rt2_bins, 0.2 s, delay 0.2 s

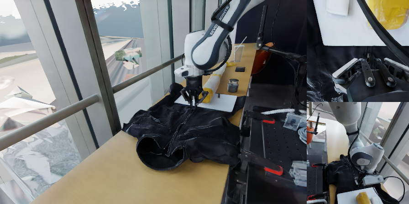R 590 -86 35, 0 0 -100, -100 -3 0, 19. Camera 347 563 407, 55 -72 -44, -82 -56 -10

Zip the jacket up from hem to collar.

0 127 151 128 128 128 128 255
